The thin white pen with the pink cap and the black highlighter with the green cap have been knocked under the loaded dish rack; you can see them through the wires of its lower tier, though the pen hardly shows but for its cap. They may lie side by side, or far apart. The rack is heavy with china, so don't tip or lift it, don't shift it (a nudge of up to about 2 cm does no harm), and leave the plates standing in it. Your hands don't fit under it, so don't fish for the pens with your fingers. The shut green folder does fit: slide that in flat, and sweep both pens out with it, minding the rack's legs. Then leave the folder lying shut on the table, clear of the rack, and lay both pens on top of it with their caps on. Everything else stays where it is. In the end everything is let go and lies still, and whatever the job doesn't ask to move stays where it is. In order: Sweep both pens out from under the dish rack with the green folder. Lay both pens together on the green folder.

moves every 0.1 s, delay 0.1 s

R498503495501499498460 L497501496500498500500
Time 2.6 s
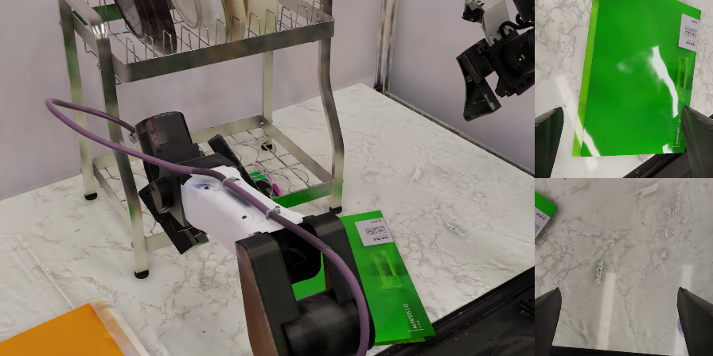C533 R587644529455566560572488568084 L486659472514556581580445524084

R496506490502498496460 L494502493501496501500
R491514479504496491460 L489504485502492501500
R490519472506496488477 L482504478503487502500
R495516478506500489482 L482501481503488502500
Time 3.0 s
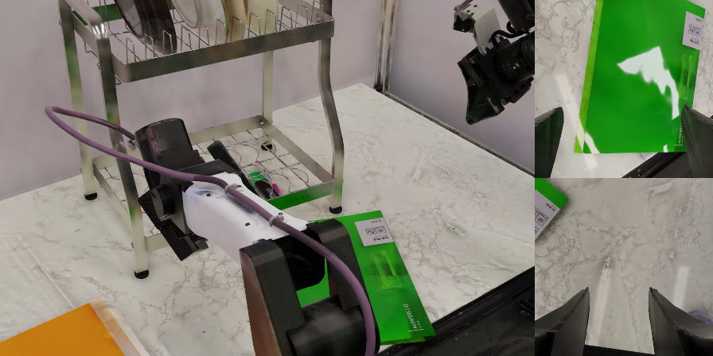C533 R583647524453568556565484574037 L485661469512556582580445526084

R499516481508503488492 L481500480504486503500
R501515483510506488500 L480502479503486502500
R499518480511504487500 L479506476503484502500
R496521476511503485500 L477504475503483502500
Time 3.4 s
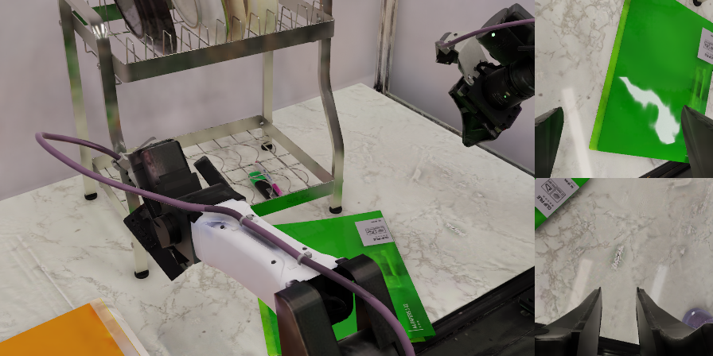C533 R578652513455570555555473579024 L480662462499554584577447535084

R497521479512505485500 L477505474503483502500
R498518482513505486500 L478506475502484501500
R497517480513503487500 L478507473502484501500
R496516479514502488500 L480507473503485501500
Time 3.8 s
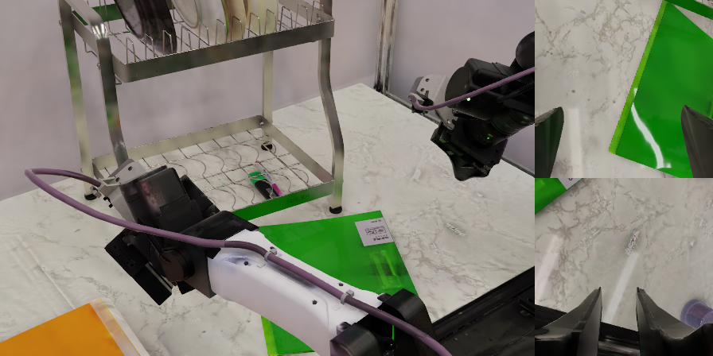C533 R574660502465574557542458580024 L473663454482550585572448546084

R496512480513502490500 L481507474503486501500
R493511478513500490500 L485507477503488501500
R490509477513499491500 L488505480503491501500
R487505477513498492500 L490504482503493502500
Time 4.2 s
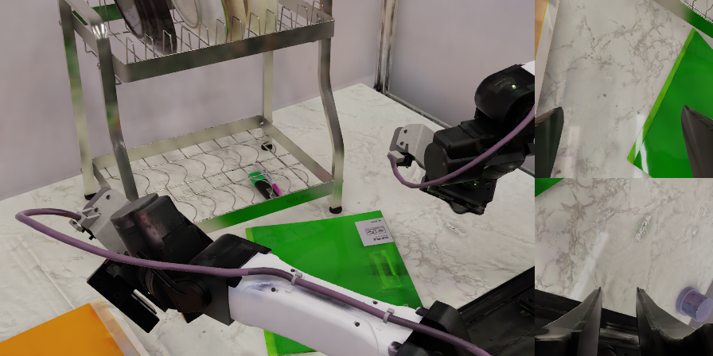C533 R572669492475574563530444578024 L466665446466547581563447557084

R485506475512497492500 L493503486502495501500
R485507475512496491500 L496501490502497502500
R485506476512496491500 L498500494
R485507474512495490500 L500500497
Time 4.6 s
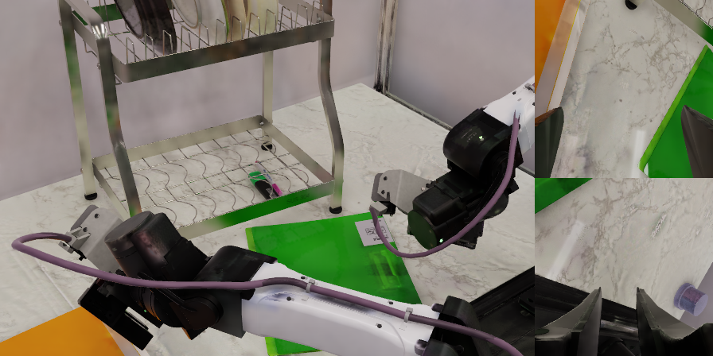C533 R567676482480572567518435574024 L462666441458546578558447562084

R485507473512494489500
R486506474511494489500 L503500501
R487507473511493488500 L503500501
R487508472511493487500 L502499501
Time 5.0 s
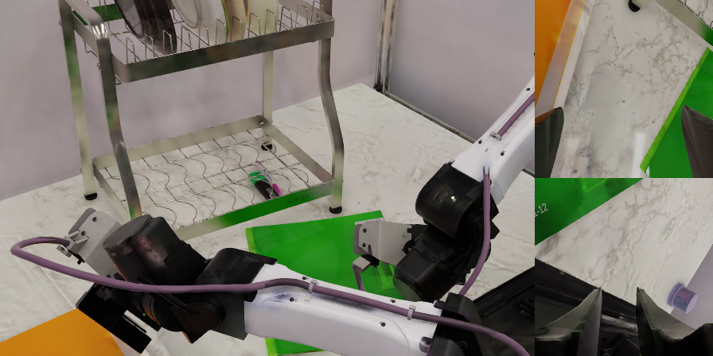C533 R562682472484568572505428569024 L462666440457545578558447562084

R489507473511494486500
R490510473512494485500
R492510476512494485500
R494509480512495486500
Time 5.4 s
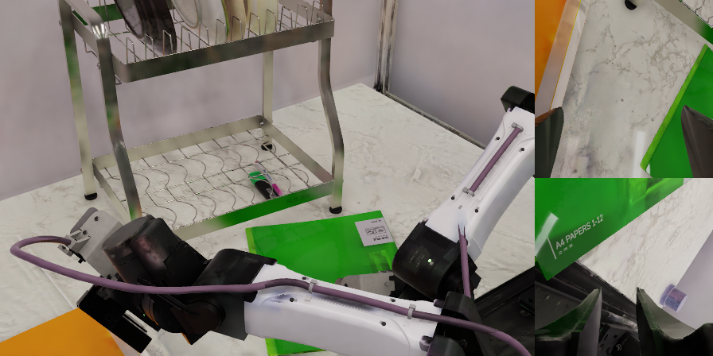C533 R557689461486564575491423564024 L462666440459544579559447561084

R498501489509496489500
R500499496509498491500
R501497499509498493500
R500500499510498494500
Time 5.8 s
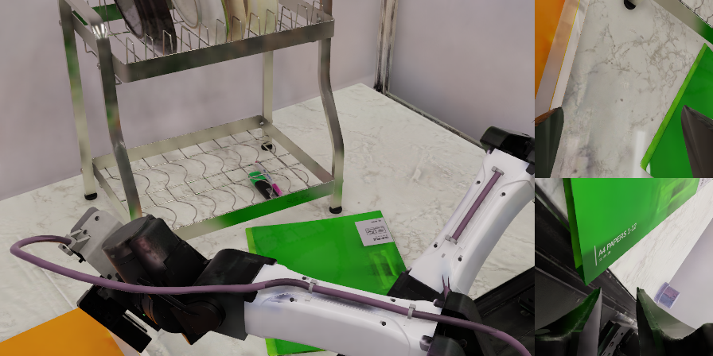C533 R555695456489561578483421559024 L462666440459544580560447560084

R501502499510498494500
R501499500509498495500
R500494500508499497500
R499492502507499499500
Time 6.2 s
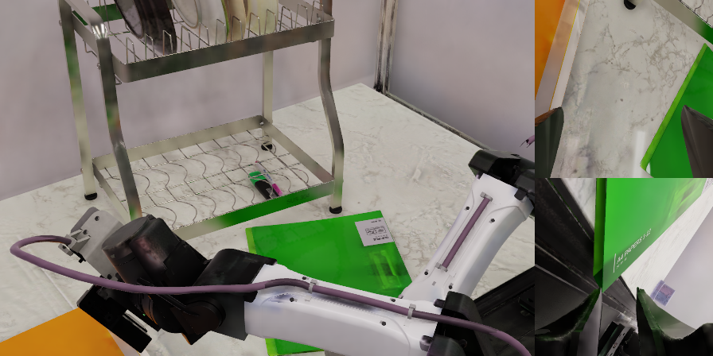C533 R554700454491558581479419555024 L462666440459544580560447560084

R500493503508499499500
R501495504508499499500
R501496504509499499500
R500493504508499499500
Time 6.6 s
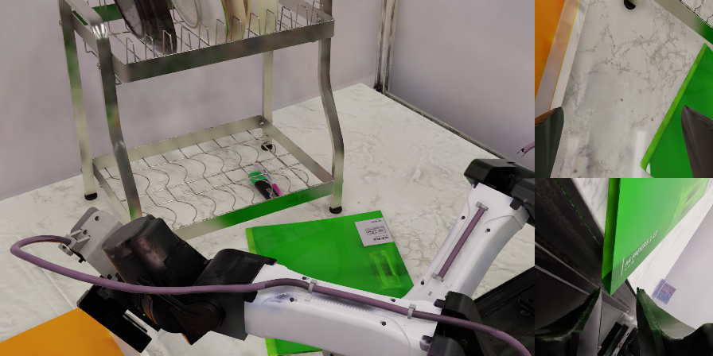C533 R555702454492557582479419554024 L462666440459544580560447560084

R499490504507499500500
R498487504506498500500
R498486504506498500500
R498485504506498499500
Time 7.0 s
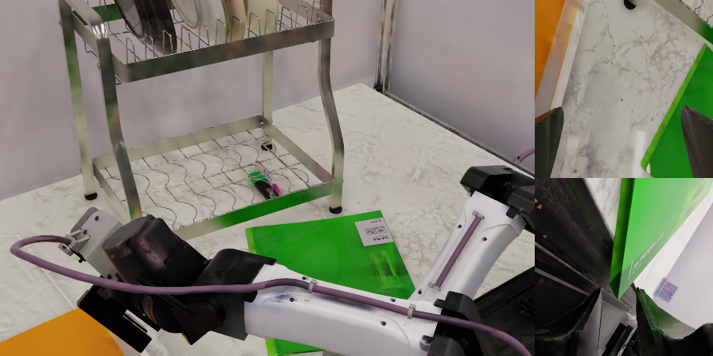C533 R555703454493556583480418553024 L462666440459544580560447560084

R498485504506498499500
R498487504506498499500
R500490505506498499500
R502492505505498498500
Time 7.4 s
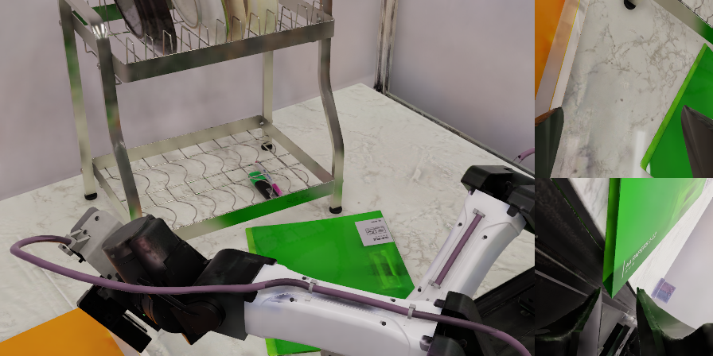C533 R554702454491554583481417552024 L462666440459544580560447560084

R504493505504499497500
R504493504503499496500
R505493504503500496500
R505493504503500496500
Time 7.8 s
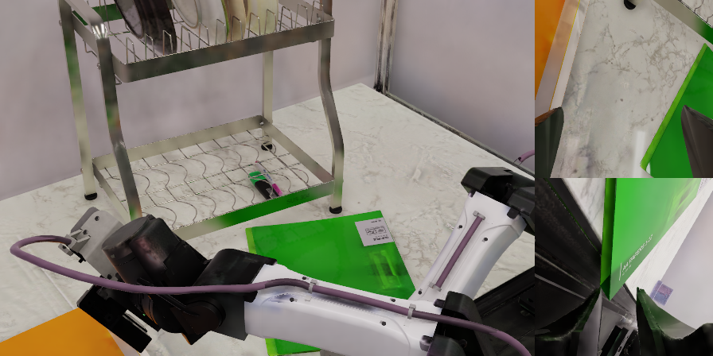C533 R553701454490553584481416551024 L462666440459544580560447560084

R505493504503500496500
R505493504503500496500
R505493504503500496500
R505493504503500496500
R505493504503500496500
R505493504503500496500
R505493504503500496500
R505493504503500496500
R505493504503500496500
R505493504503500496500
R505493504503500496500
R505493504503500496500
R504494506503500497500
R503495509504500498500
R502496511504500499500
R501497513505500500500
R500497511504500500500
R498496508503500501500
R498497506
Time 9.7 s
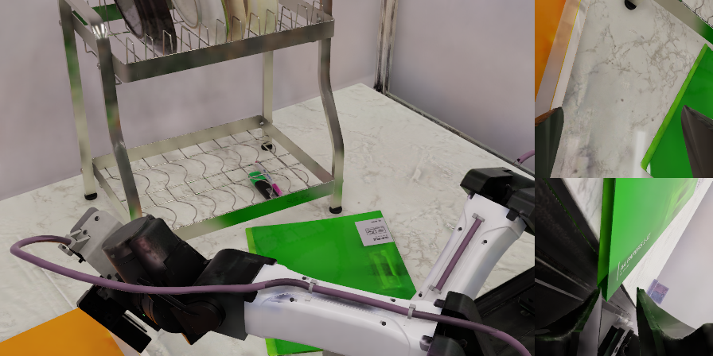C533 R554701455490551585480415549024 L462666440459544580560447560084

R498497506
R498497506
R499497506
R499497506
R500497506
R500497504
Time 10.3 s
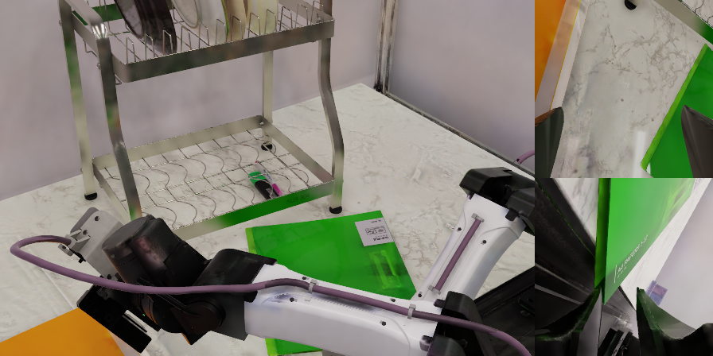C533 R554701456489550586480414548024 L462666440459544580560447560084

R500497502
R500497500
R501497500
R501497500
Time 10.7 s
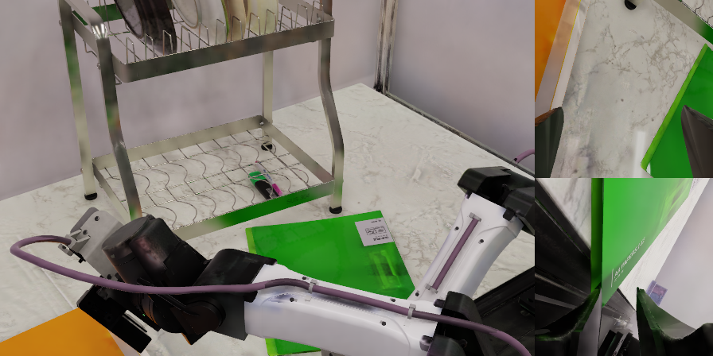C533 R554701457489550586481414547024 L462666440459544580560447560084

R501497500
R501497500
R501498500
R501497500
R501497500
R501498500
R501498500
R501497500
R501498500
R501498500
R501498500
R501498500
R500501499499500501500
R498505498497500503500
R498505499497501503500
R498505500497501503500
R496506501497502503500
R496506504497503504500
R495507504497504504500
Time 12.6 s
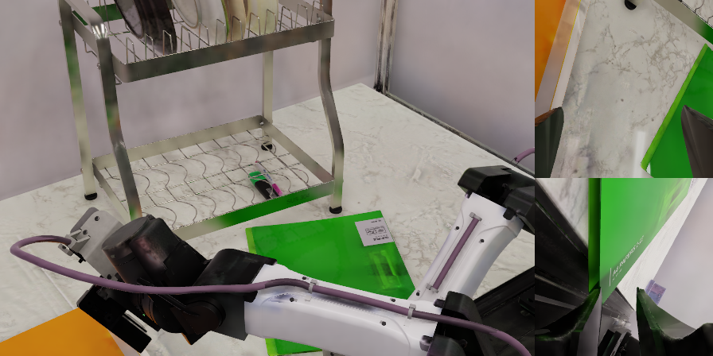C533 R554701458490549587481414547024 L462666440459544580560447560084

R495507506497504504500
R495507506496504504500
R495507505496504504500
R495508502496503504500
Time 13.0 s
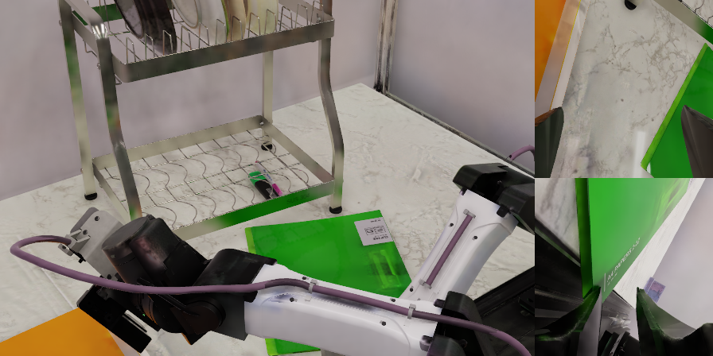C533 R554701460493549587481414547024 L462666440459544580560447560084

R494508499496502505500
R495508497496501505500
R495508496496501505500
R495509496496501505500
R495509496496501505500
R495508496496501505500
R495509496496501505500
R495508496496501505500
R495509496496501504500
R495509496496500504500
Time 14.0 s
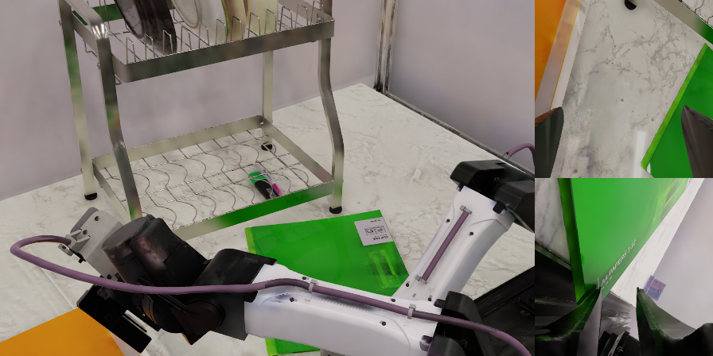C533 R554701461494549587483414547024 L462666440459544580560447560084

R496508496496500504500
R497507496497500503500
R497507496497500502500
R497507497
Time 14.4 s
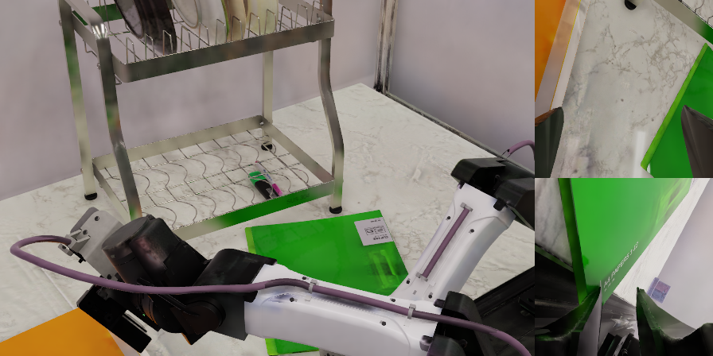C533 R553701461493550586484414548024 L462666440459544580560447560084

R497506497
R497506497
R498506497
R498506497
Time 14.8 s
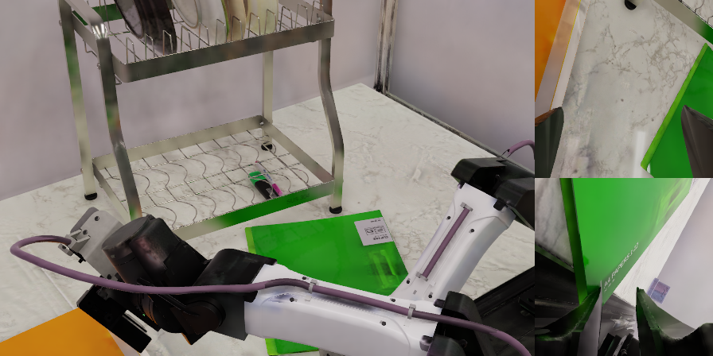C533 R553701461493550586484414549024 L462666440459544580560447560084

R499505498
R499505498
R499504498
R499504498
R498500497499500502500
R498497495499499502500
R498497491499497502500
R499497487499495502500
R499497486499494502500
R499497484499494502500
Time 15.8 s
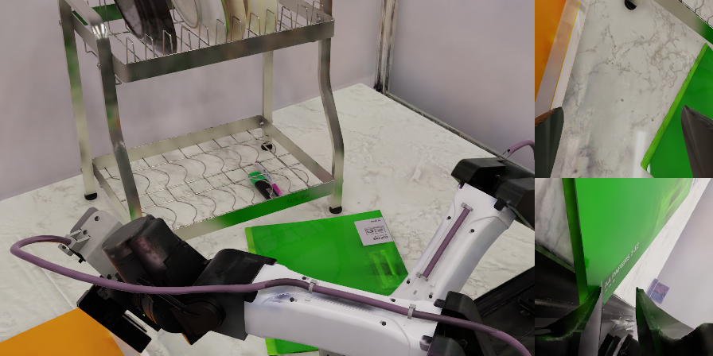C533 R553701461492550586483414548023 L462666440459544580560447560084

R499499484499493501500
R500500485499494501500
R500501488499495501500
R503496495502496498500
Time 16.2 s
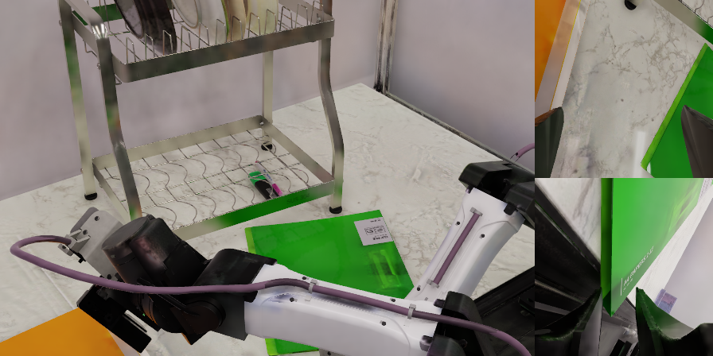C533 R552704456485553584485415551023 L462666440459544580560447560084

R505493501504497495500
R506490504505497494500
R506490504505497494500
R506490504505498495500
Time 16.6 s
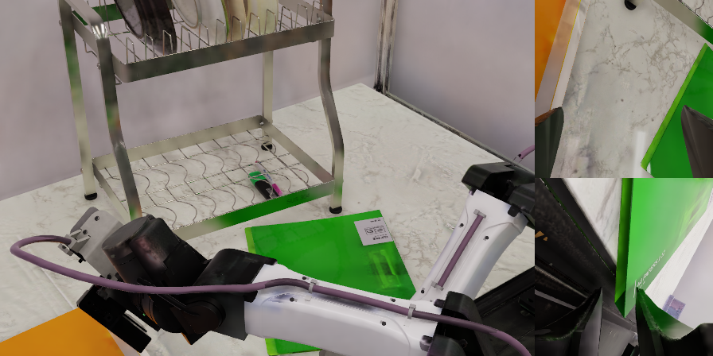C533 R551705455483554582486416553023 L462666440459544580560447560084

R506490504505498495500
R506490504505498495500
R506490504505498495500
R506490504505498495500
R506491504505498495500
R505492504505499496500
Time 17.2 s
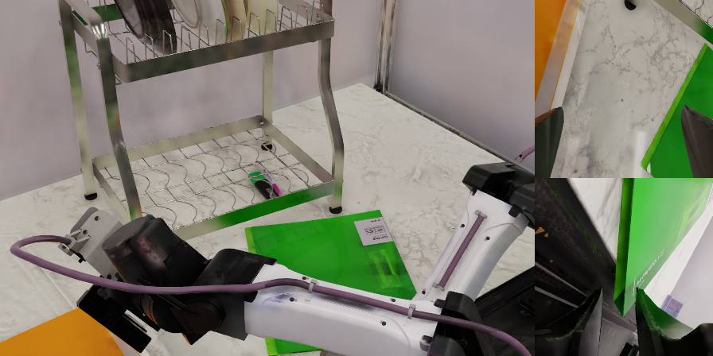C533 R552704455483554583484416552023 L462666440459544580560447560084

R503493504504499497500
R501496504502500498500
R500498502
hold
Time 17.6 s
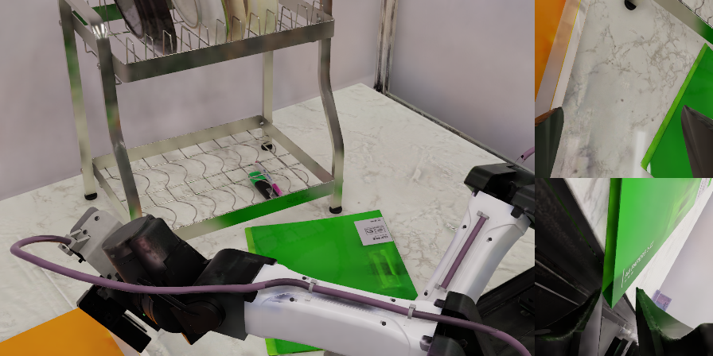C533 R553702455484552584481415549023 L462666440459544580560447560084

hold
hold
R498501500
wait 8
R498501503500502501500
R498501507500504501500
R498501506500504501500
R498502508500506501500
R498502509500507501500
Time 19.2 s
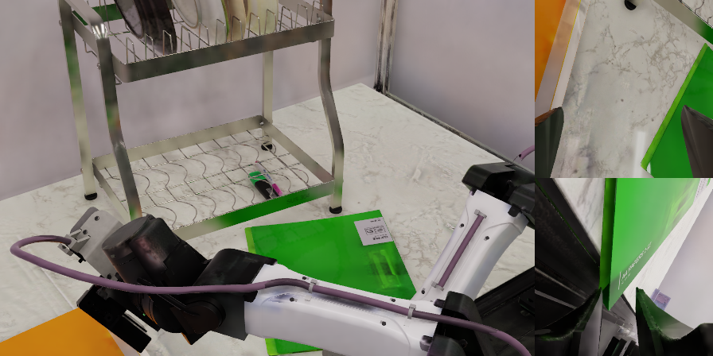C533 R553702457486552585481415549023 L462666440459544580560447560084

R499502507500506501500
R501503508500506500500
R502503508501505500500
R503503508501505499500
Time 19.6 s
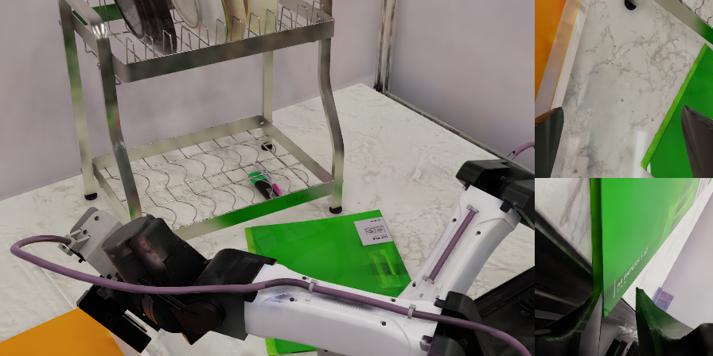C533 R552702458488552585484415550023 L462666440459544580560447560084

R503503509501505499500
R503503508501505499500
R504503506501504499500
R504503504501503499500
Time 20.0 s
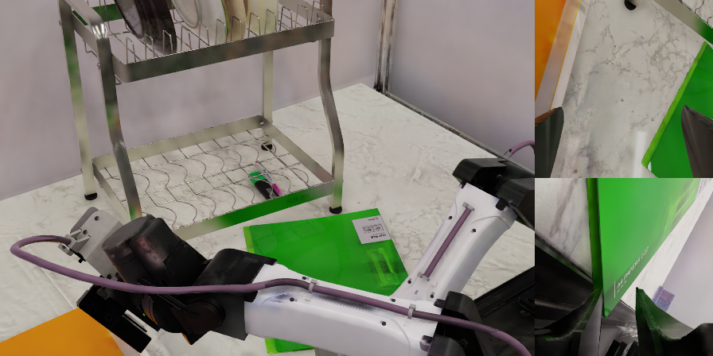C533 R551702459490552585485415550023 L462666440459544580560447560084

R505503503501503499500
R505503503501503499500
R504503503501503499500
R504503503501503498500
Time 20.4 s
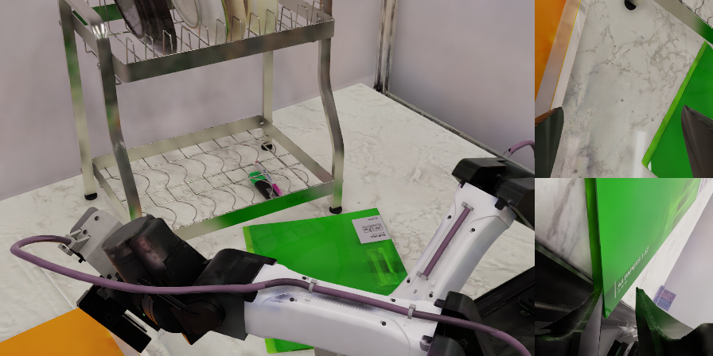C533 R551702460490552585486415550023 L462666440459544580560447560084

R504503503
R504502502
R502500500
hold
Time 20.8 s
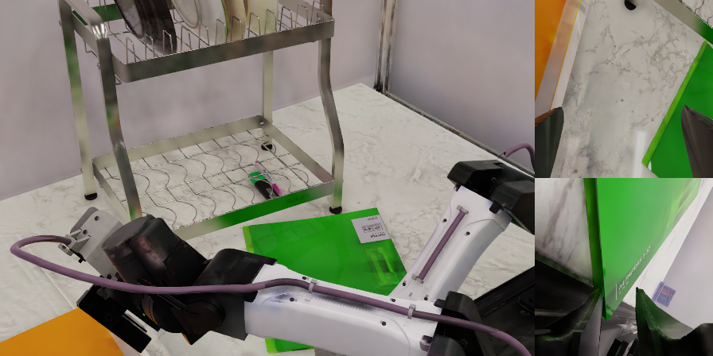C533 R552703461493551586486414550023 L462666440459544580560447560084

hold
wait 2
R499500500500498501500
R499501501
R500503499500498501486
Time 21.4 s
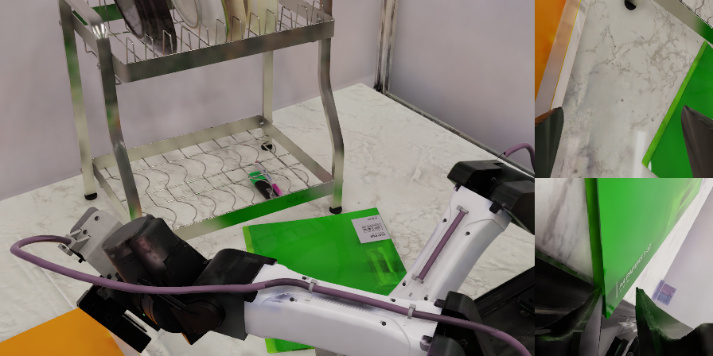C533 R552703461493551586486415550023 L462666440459544580560447560084

R500505498500498501486
R500505498500498501489
R500505499500498500489
R500504499500498500489
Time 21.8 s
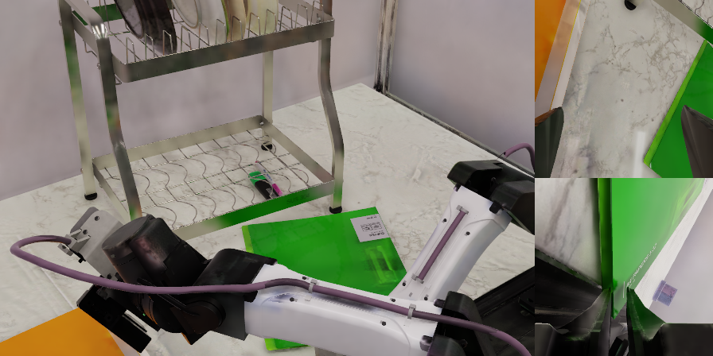C533 R552703461493551585486415550008 L462666440459544580560447560084

R500504500500498500494
R500504500
R500504500
R500504499
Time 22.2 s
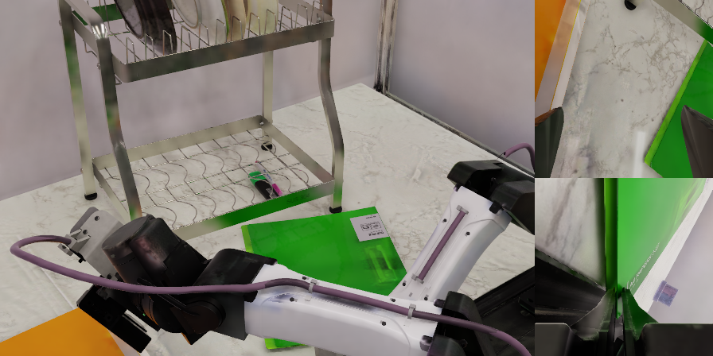C533 R552704461493551585486415550004 L462666440459544580560447560084

R500503499
hold
hold
hold
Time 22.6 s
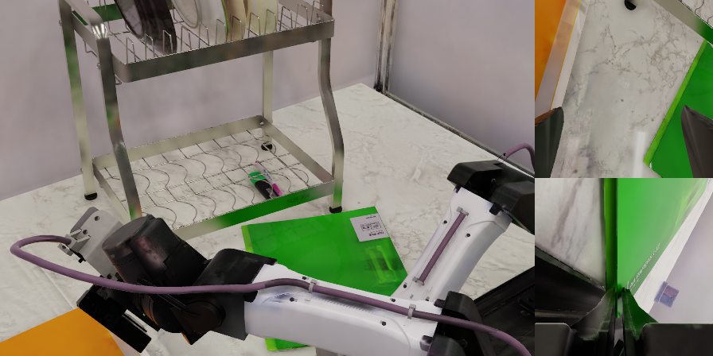C533 R553705461492551585486415550004 L462666440459544580560447560084

hold
hold
hold
hold
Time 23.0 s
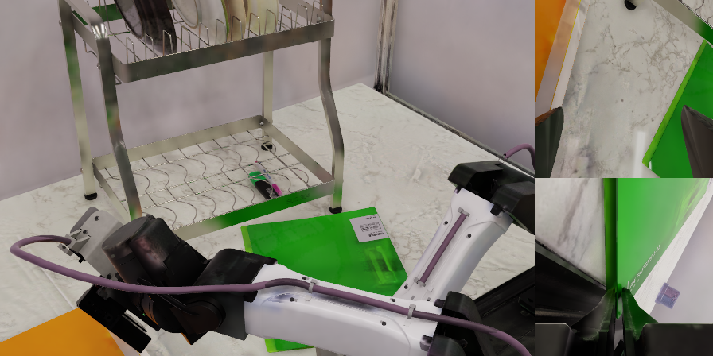C533 R553705460492552585486415550004 L462666440459544580560447560084

R499497501
R499496500500500500496
R497494499499498499496
R495491498498496499496
R490490495498493499496
R486489492498490500496
R481489490498487500496
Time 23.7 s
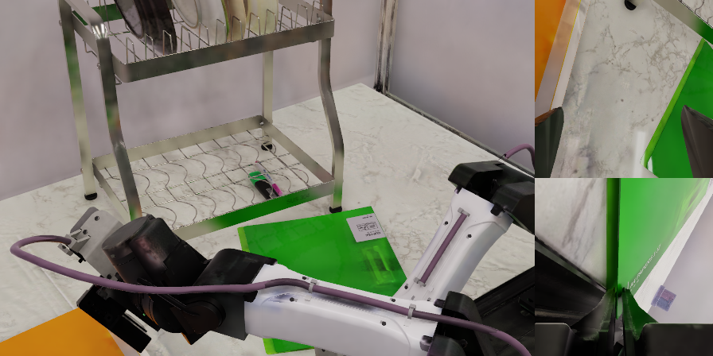C533 R552705460490552585483415550004 L462666440459544580560447560084

R477488488497486501496
R472488492497485502496
R469488495496485502496
R466488500496485503496
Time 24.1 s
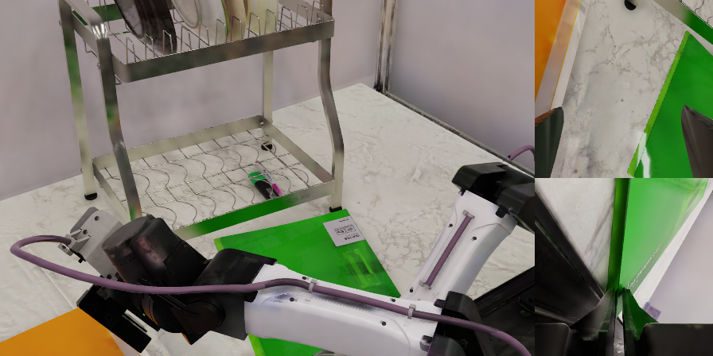C533 R548705459481552584474415546005 L462666440459544580560447560084

R467488504496486503496
R470488507497488503496
R476488506497493504496
R478488506497494504496
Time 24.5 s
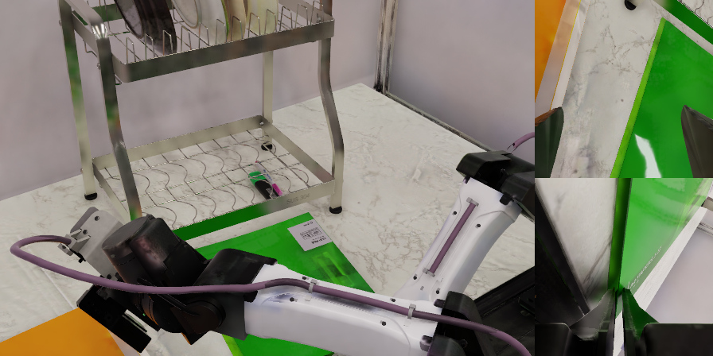C533 R541705459470553579467417544005 L462666440459544580560447560084

R481488505497495504496
R482488506497495504496
R482488506497496504496
R484488505497497504496
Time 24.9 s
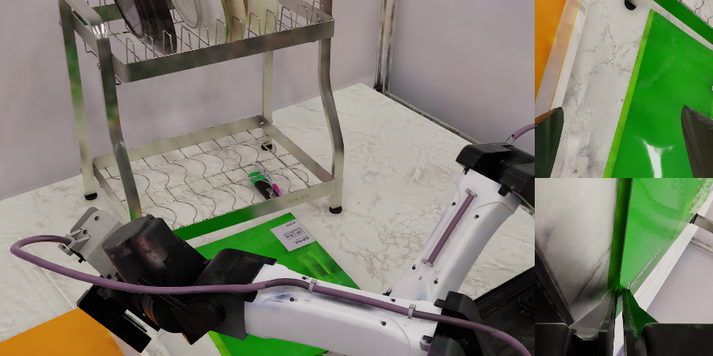C533 R538705460466554577464417542005 L462666440459544580560447560084

R484488505497497504496
R485489505497497504496
R487488505497498504496
R489488503497500504496
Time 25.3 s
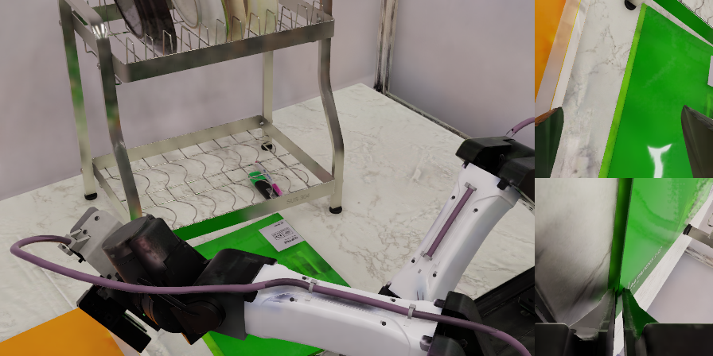C533 R535705461463554575462417541005 L462666440459544580560447560084

R491489502497501505496
R492488502497501505496
R493489502497501504496
R493489502497501504496
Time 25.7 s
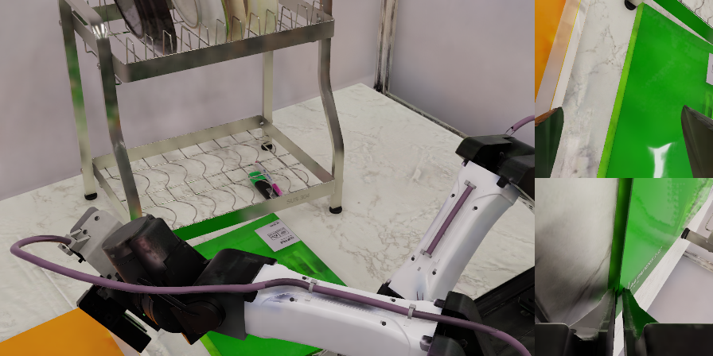C533 R534705461462554575462417540005 L462666440459544580560447560084

R494489502498501504496
R496491502498502504496
R498494501499501503496
R499498500
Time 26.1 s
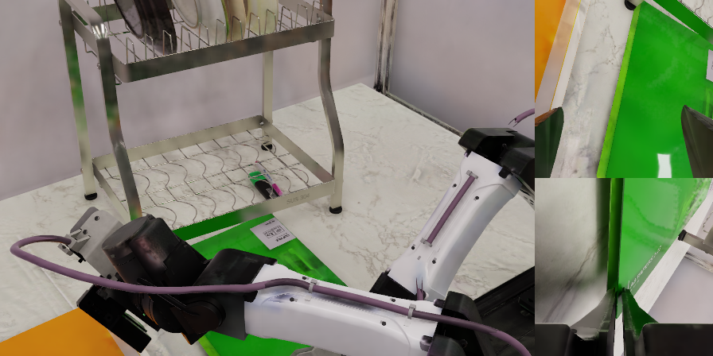C533 R533702462461555574464417542004 L462666440459544580560447560084

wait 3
R498501504
R496501508500501502497
R490501519499501502497
R486500528499501503497
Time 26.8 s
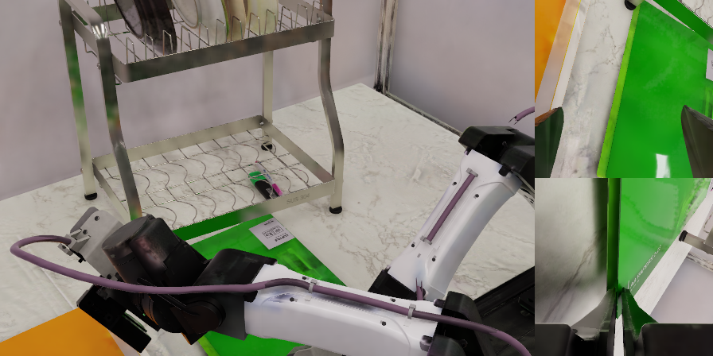C533 R532703463461555574465417543004 L462666440459544580560447560084

R480499537498500503497
R476499540498499504497
R473500540498498504497
R471501538499498504497
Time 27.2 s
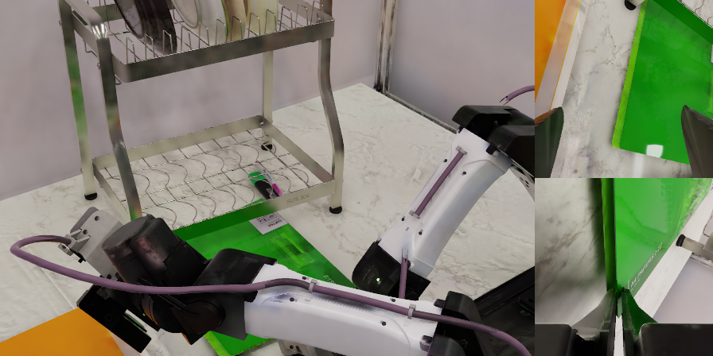C533 R529703475462555574468417546004 L462666440459544580560447560084

R473501537499499504497
R477501537499500504497
R486500538499502503497
R493499539498503503497
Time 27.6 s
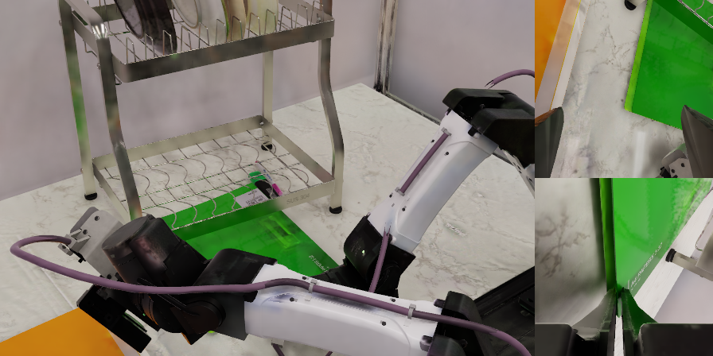C533 R524703488463555575470416546004 L462666440459544580560447560084

R500499539498505503497
R505500540498506502497
R505500538498507502497
R505502536497508502497
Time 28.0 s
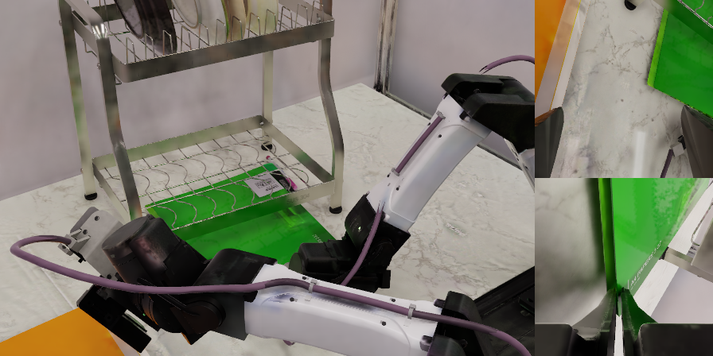C533 R526703502469554578473416547003 L462666440459544580560447560084

R501502523497505503497
R498502516497506503497
R495502511497507503497
R489502506498511502497
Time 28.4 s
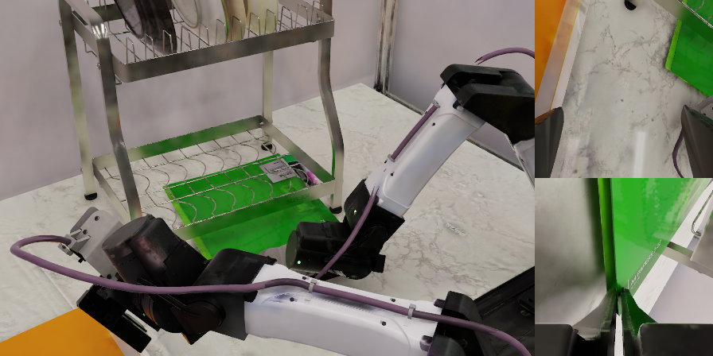C533 R528702511475554581476416549003 L462666440459544580560447560084

R485502503498515502497
R484505500498517501497
R492510498499517499497
R499511499500518496497
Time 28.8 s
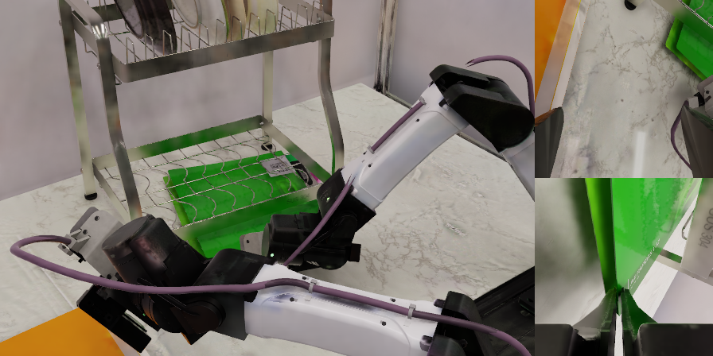C533 R522700511482555582486416553003 L462666440459544580560447560084

R502511500500519495497
R502510500500519495497
R505509501501518495497
R509509501500516495497
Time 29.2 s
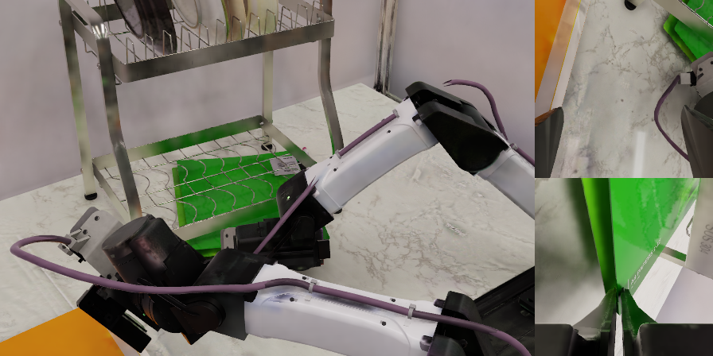C533 R517700510494555583495416555003 L462666440459544580560447560084

R509509501500515494497
R508509500500515494497
R506509499499513495497
R509510499499511494497
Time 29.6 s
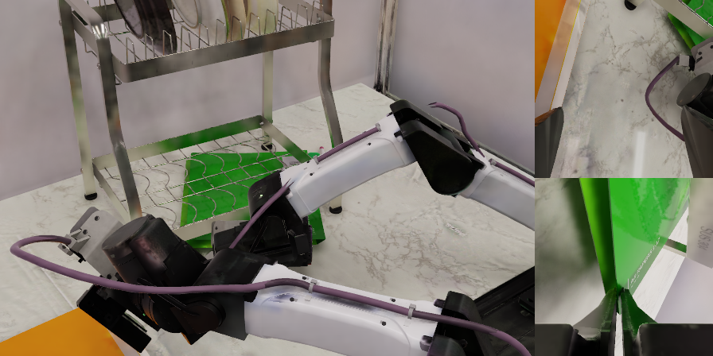C533 R515700511504554584502416554003 L462666440459544580560447560084

R514510499498508493498
R513510499498506494498
R512511499498505494498
R509512499498504495498
